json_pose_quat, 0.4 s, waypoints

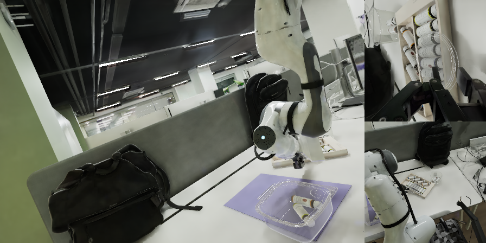R 517 -97 62, 24 -80 -54, -20 51 -84, 31. Camera 63 607 411, 88 -46 -6, -45 -81 -37
{"arm": {"position": [0.517, -0.097, 0.062], "rotation": [0.060, -0.146, 0.866, -0.474], "gripper": 0.031}}

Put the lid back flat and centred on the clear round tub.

{"arm": {"position": [0.525, -0.099, 0.055], "rotation": [0.078, -0.136, 0.857, -0.490]}}
